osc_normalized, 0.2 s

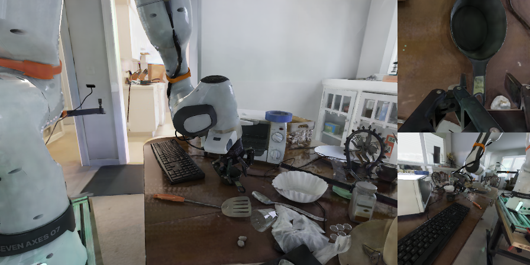R 519 30 58, 36 9 -93, 89 -32 31, 54. Camera 94 -431 393, 49 82 -28, 86 -51 0

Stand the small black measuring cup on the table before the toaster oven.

[-0.026, -0.006, 0.168, 0.000, 0.000, 0.000, -0.21]
